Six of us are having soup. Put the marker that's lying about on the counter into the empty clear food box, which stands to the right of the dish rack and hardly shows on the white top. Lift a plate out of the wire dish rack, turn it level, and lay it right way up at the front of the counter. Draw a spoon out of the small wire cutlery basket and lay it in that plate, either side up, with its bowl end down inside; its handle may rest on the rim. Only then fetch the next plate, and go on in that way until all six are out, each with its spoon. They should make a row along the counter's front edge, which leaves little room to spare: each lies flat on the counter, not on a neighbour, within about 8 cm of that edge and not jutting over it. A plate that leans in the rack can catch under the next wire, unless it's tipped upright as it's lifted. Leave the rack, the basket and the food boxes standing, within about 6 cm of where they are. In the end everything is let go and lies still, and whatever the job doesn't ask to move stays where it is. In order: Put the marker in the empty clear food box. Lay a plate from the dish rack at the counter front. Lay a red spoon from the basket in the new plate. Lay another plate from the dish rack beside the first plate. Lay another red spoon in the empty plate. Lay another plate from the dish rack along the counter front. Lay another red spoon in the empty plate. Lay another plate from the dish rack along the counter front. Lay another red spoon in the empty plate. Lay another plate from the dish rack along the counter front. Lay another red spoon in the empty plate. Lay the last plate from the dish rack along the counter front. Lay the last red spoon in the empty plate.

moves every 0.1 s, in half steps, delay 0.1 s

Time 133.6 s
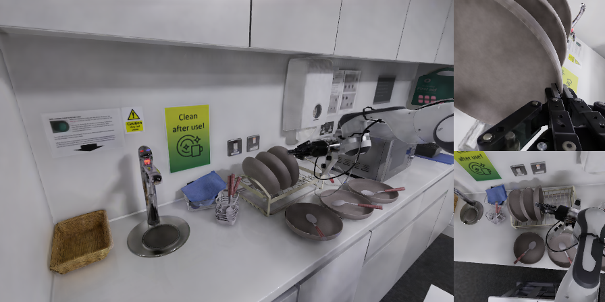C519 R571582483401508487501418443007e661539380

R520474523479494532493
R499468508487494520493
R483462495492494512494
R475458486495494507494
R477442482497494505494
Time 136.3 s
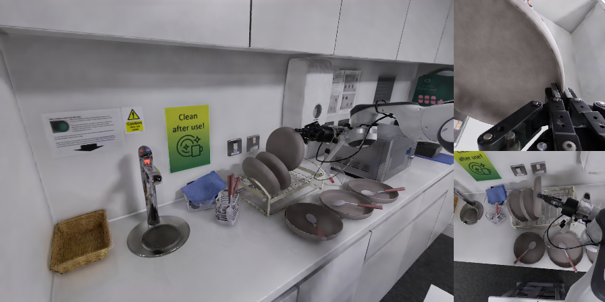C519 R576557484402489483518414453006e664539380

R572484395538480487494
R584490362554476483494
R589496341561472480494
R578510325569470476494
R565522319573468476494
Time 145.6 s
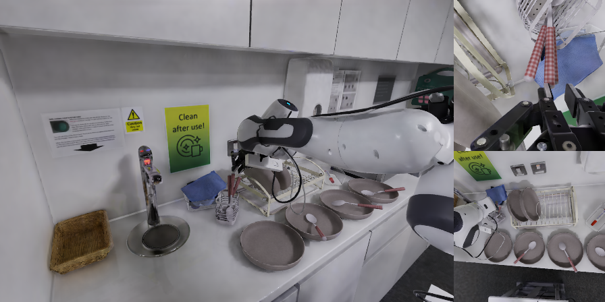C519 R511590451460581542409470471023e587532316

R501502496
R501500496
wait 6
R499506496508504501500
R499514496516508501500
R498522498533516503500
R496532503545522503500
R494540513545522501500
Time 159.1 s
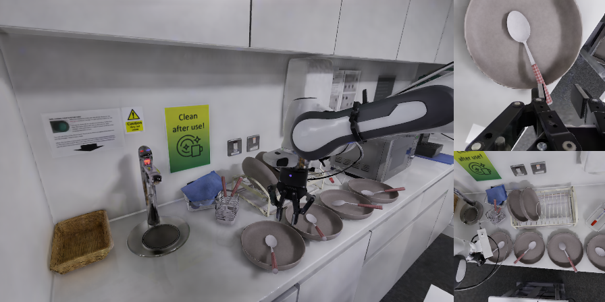C519 R547599387491599488583501444036e632508309

R541444645439576510500
R535448650439576510500
R532448655439576510500
R531448659439574510500
R530450665439574512500
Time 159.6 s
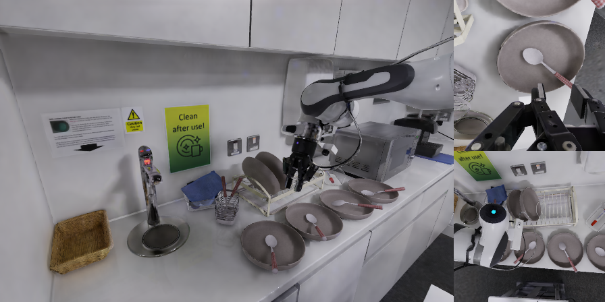C519 R557589415470590468548485414036e636509334

R530452669439572512500
R531456673439572512500
R530460678439570512500
R530462681439570512500
R527466674443564512500
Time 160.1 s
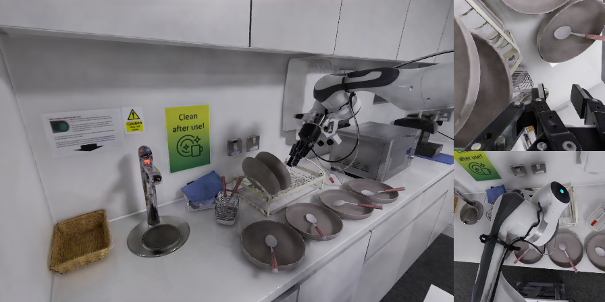C519 R564581446445575463508461408036e642519359

R526472666445560511500
R514486630455548510500
R502498597463536506500
R484516551472522503500
R469526519480512499500
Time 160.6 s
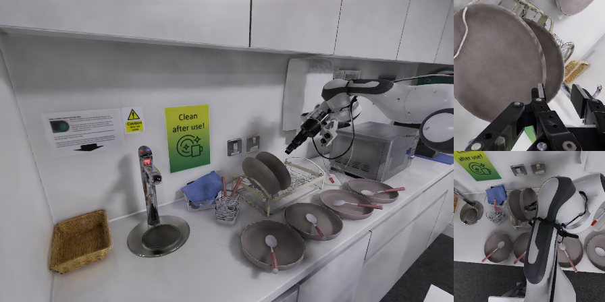C519 R566577472428562469483440422036e646533377

R474522502486506498500
R484516503489504498500
R499510506491506497500
R508508509491506497500
R510508509491506497500
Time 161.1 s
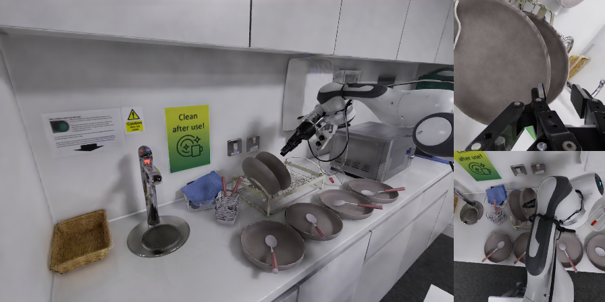C519 R562579472427560467482437425036e645536380

R510508509491506497500
R510508509494504499500
R507506507
R505504503
hold
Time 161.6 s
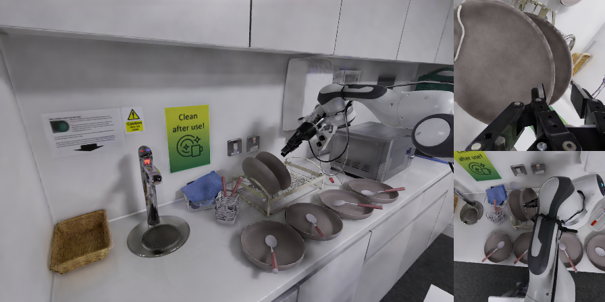C519 R563580473426559468480435427036e645537380

R501498496
R501496494
R501496494
R501498492
R499498494
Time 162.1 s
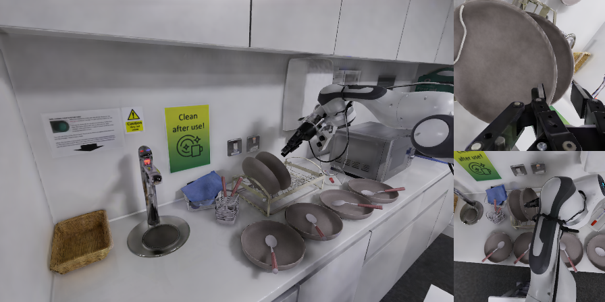C519 R563580474426559468480435427036e645538381

R499500494
hold
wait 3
R493510493
R482520487
R466534477501498496500
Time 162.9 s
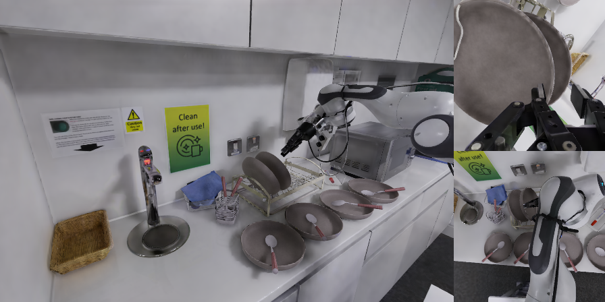C519 R562580473426559467480434427036e645538381

R453546471
R454546477505502495500
R459542483505502495500
R478528488508502497500
R491516495508502497500
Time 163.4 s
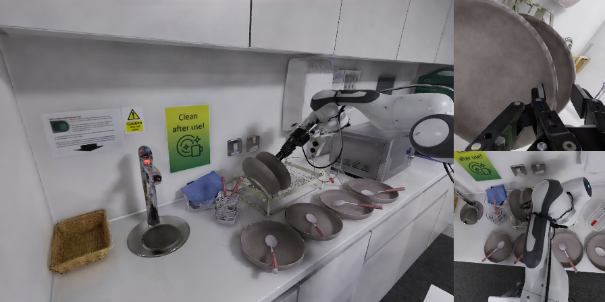C519 R555586469427558464481432429036e643537381

R500508500510504496500
R502506502510504496500
R502506500508502497464
R504506499508502497464
R504508499508502497467
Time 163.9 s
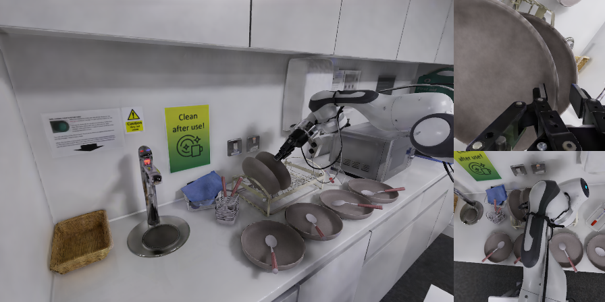C519 R554587468427559465480433428029e643537380

R506508499506500497476
R515498504497500507485
R520486509489500516493
R536474522477500530493
R552462534467498544493
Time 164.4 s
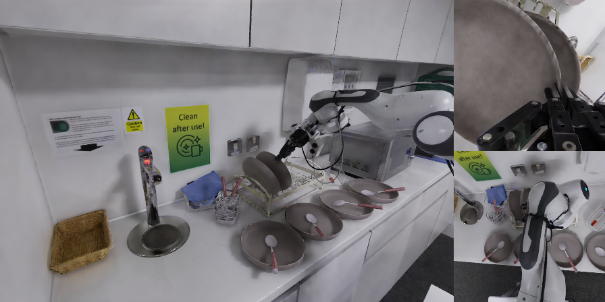C519 R555587469426558467480434428007e644536379

R563462546460498553493
R566466556457496560493
R563476558458496562493
R559480559459496560493
R536478545467496546493
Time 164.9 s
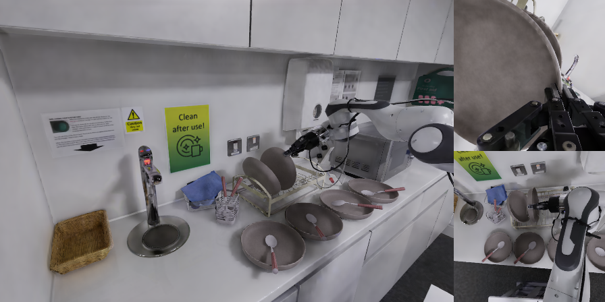C519 R566582474414530459500419442007e651547387

R517474528475496535493
R495468509484496523493
R483460497488496514493
R482442491490496512493
R484428490489496510493
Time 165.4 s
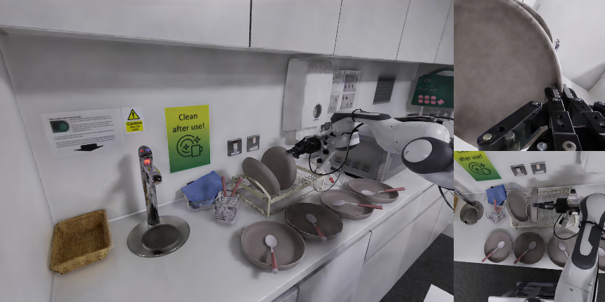C519 R568581478411513456512415449007e653558392

R501404494491498508493
R518382499493498505493
R527382502493498505493
R533392501493498505493
R529426501493498505493
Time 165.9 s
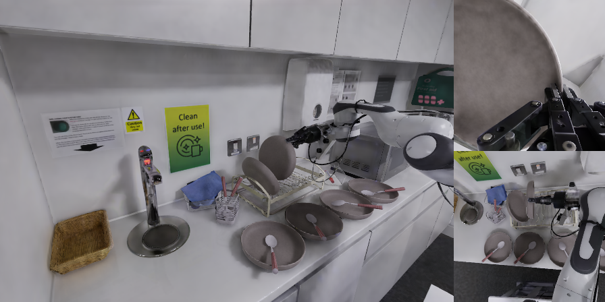C519 R566566477411512456513414450007e652555391

R525456502491498506493
R518474501491496508493
R516482501491496508493
R516482501491496508493
R516482501491496508493
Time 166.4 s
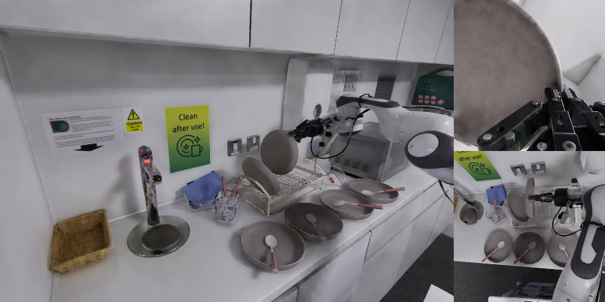C519 R567561476411513456512414450007e652554390

R515484506493498507493
R513488508497500507493
R510490509
R505490505
R502492502
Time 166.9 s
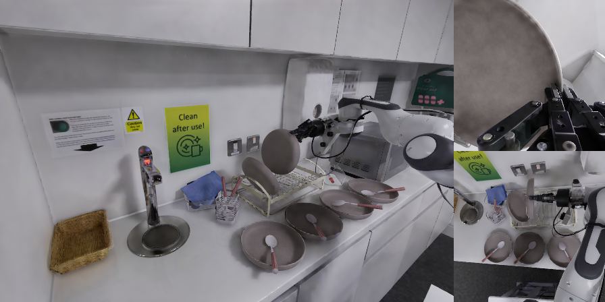C519 R569559477411508455516413453007e653556391

R498494500
hold
hold
R498504498
R498504498
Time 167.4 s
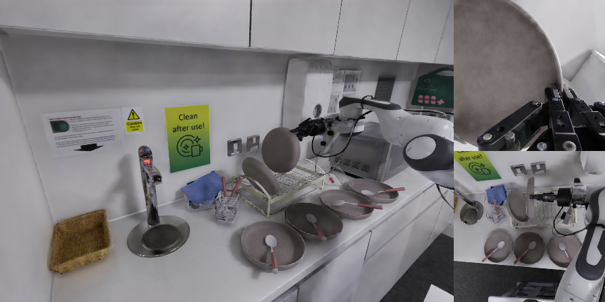C519 R570558477411508455516413453007e653556391

R498504498
R498504498
R498504498
R498504498
R498504498
R500504500
R500504500
R500504500
R500504500
R503498481503500495493
R504492463507500491493
R509480419513500480493
R513468382522502472493
R510468342530504461493
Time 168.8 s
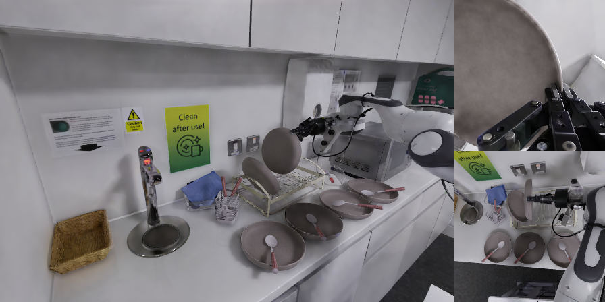C519 R569556472412511453515413452007e654549387

R505478313534506452493
R487508287533506444493
R469546268532504440493
R448584263530504436493
R441606267532506436493
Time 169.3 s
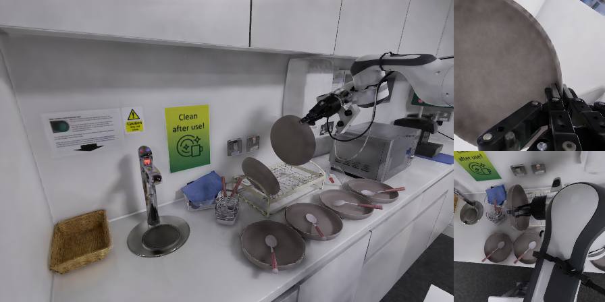C519 R569541445418540458497425434007e651519358

R435616284536508437493
R437606306543510440493
R431596329547508443493
R423590345548506447493e416524275
R414592360546506450493e437538306
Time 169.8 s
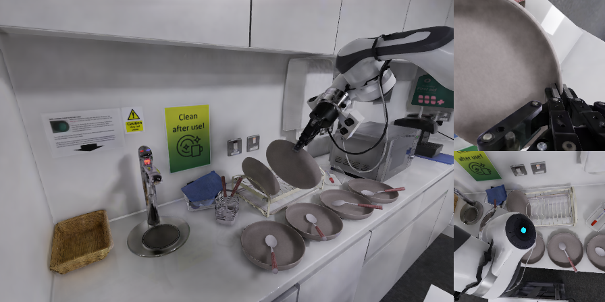C519 R553556406438572467474442423007e632508316

R407594372542506450493
R401596383541506453493
R395596392539504455493
R390598401537502457493
R385596408535502458493e457538448
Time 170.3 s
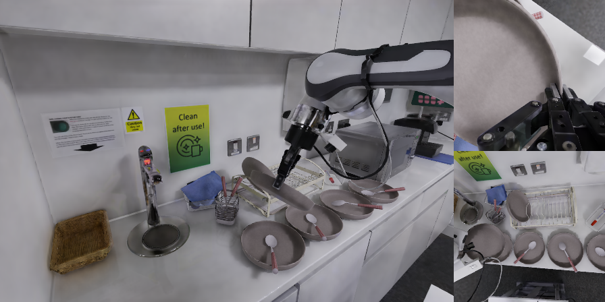C519 R533573380463592486460471413007e622515289

R378596415534502460493e448534470
R369592419532500462493
R360586424531498466493
R353584431529498467493
R349584436529498467493
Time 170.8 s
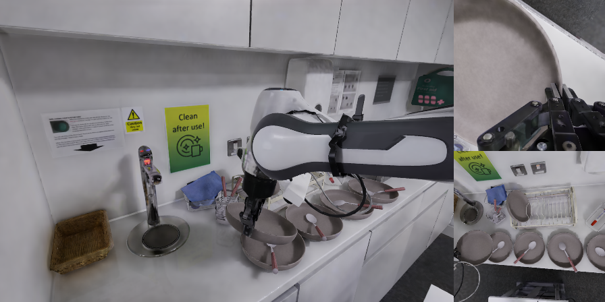C519 R513594360488599504456498410007e612523281

R345586437531498466493
R352590440529498467493
R356592441527498467493
R385596456524498474493
R412596470519496479493
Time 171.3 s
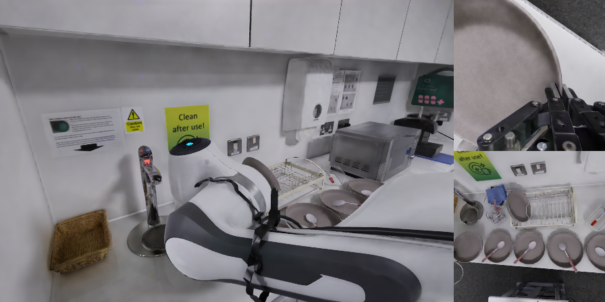C519 R489614348507598518457519412007e592540280

R444582483512496488493
R461566486507496495493
R471540485
R470522481
R468510479495496507493
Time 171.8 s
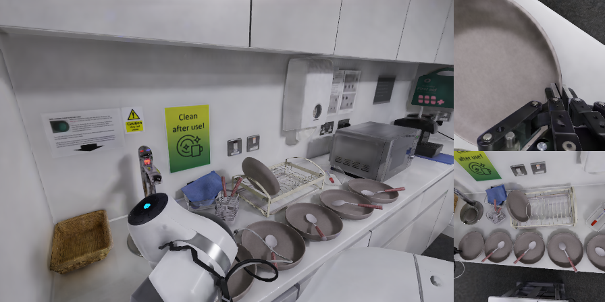C519 R485633348518595527460531414007e582554280

R468506479495496507493
R468502481495496509493
R468500479495496509493
R468500479495496507493
R470500479495496507493
R470500479495496507493
R470500479495496507493
R472500478495496507493
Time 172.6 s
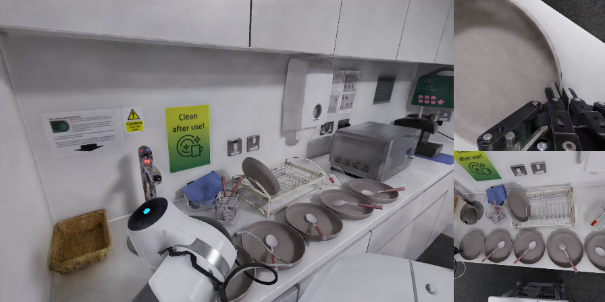C519 R484634348517595527460532414007e581555280

R479498481495498505493
R485498484494500503493
R494500489
R499500492
R503500495
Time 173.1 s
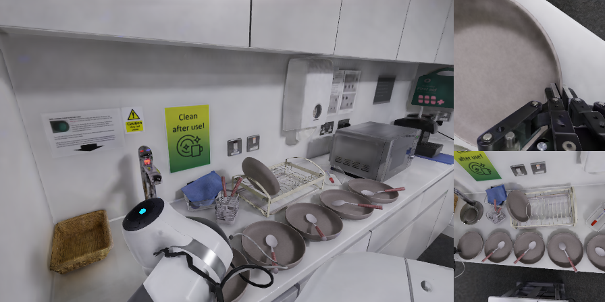C519 R481634346514596526461529413007e581556281

R505500495
R505500495
R506500497
R506500497
R506500499
R506500499
R506500499
R506500499
R506500499500500500517
R506500499500500500517
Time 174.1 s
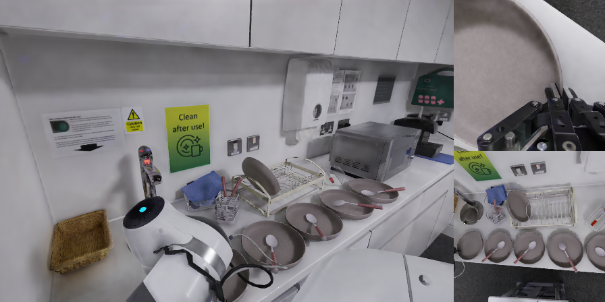C519 R480634345514596525460528413007e580555282

R506500499500500500517
R503494504502500500508
R501490506
R499488508
R501490508
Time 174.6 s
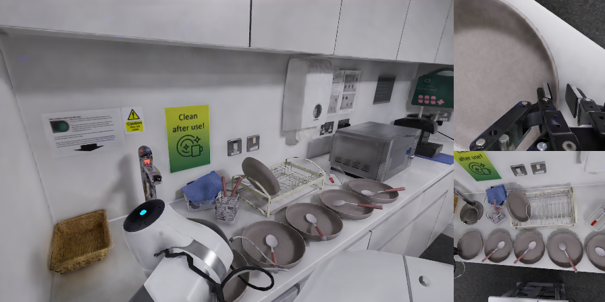C519 R481635344514596524460527412024e581555282

R501492508
R501496506
R501498504
hold
R500484498
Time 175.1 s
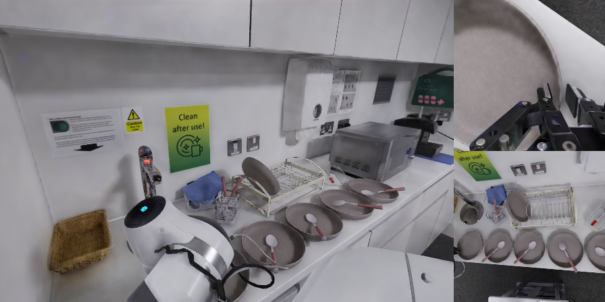C519 R481634345514596524460527413024e581554282

R497466494
R492436489505506505500
R489412484508512511500
R497412509509518517500
R506422536509522517500
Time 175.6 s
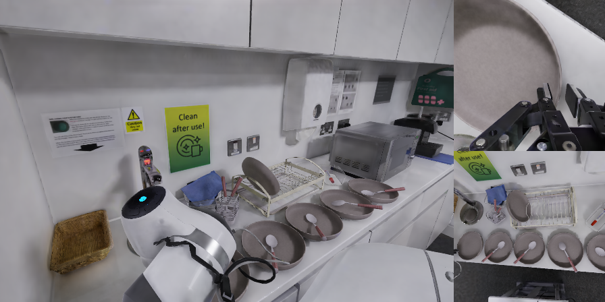C519 R479625345510596527456529415024e583553280

R522434585510526521500
R531440625513530526500
R534444653515532532500
R537446660516534534500
R535450658516534536500
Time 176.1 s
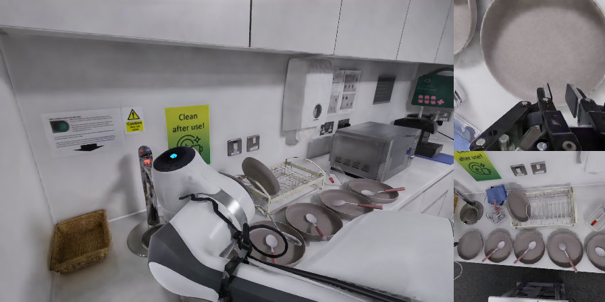C519 R484611364502594535438529427024e586548280

R530452657516534538500
R527456660516534538500
R524458666518534537500
R523460673518532537500
R522460677520532535500
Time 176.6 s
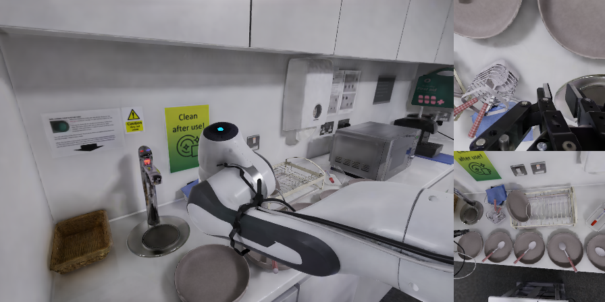C519 R493601396492588546418520446024e585546284

R520462679520532535500
R518464680522534535500
R516470678522532533500
R513476674523532531500
R499494652520526523500
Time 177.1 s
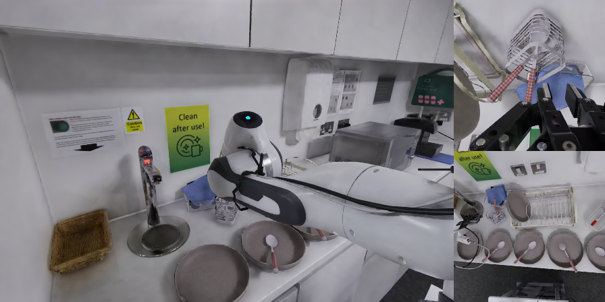C519 R501594428485581557406505467024e580547294

R486510632517520519500
R472528600514510512500
R464538577511504506500
R464532549509500503500
R465520530507500503500
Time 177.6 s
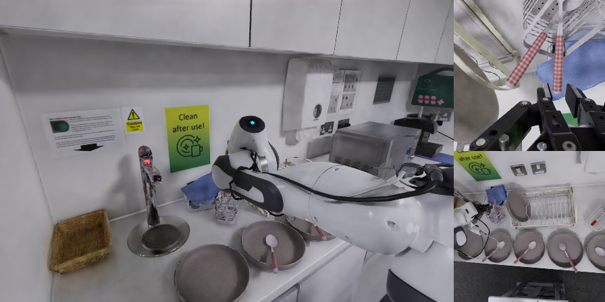C519 R504596448484576564402498478024e575551305

R469508519507498503500
R470504517
R474502516
R476504516
R482506515
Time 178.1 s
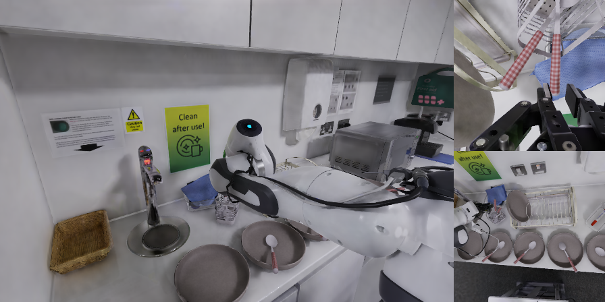C519 R501597449483575565402497478024e573554307

R488506514
R493504509
R497500505
hold
R499496496
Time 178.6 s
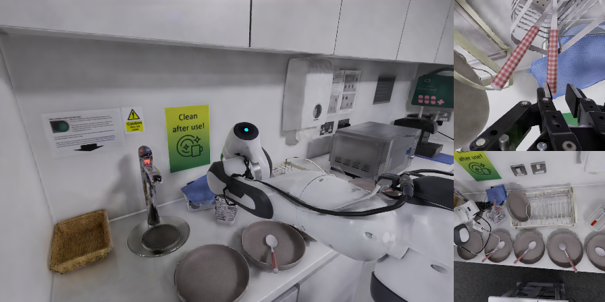C519 R499598451483573566403498478024e572556309

R501496496
R503496495
R503496495
R503496495
R503496495
R503498495
R503498495
R503498495
R503500495
R503500495
R503500495
R503502495
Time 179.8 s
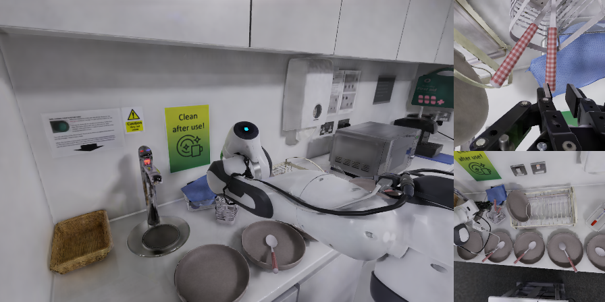C519 R499597452483573566403497478024e572556309

R503502495
R504504497
hold
hold
hold
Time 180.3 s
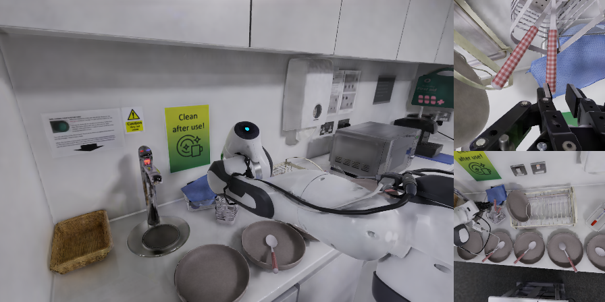C519 R500598451483573566403497478024e572556308

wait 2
R498510511
R495520519
R493534534
R491546546
R486544551
